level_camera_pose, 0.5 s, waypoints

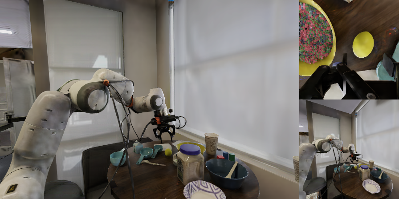R 103 330 911, 20 98 1, -98 19 10, 61. Camera 427, 0 7 100, 100 2 0
R526583478520598501402519510061

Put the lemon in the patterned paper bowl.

R525584478520598498402520508062
